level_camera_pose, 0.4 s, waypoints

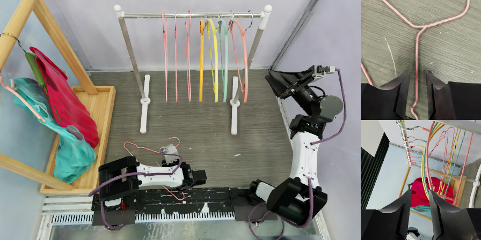R 306 510 431, -59 -22 78, 6 95 31, 31. L -31 921 225, -28 71 65, 92 -1 40, 28. Camera 947, 1 89 46, 100 -1 0
R576628358441478578506595531031 L492730306472571565592499540028

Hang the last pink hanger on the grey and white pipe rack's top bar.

R576628358441478578506595532032 L492733306472572564591499541027
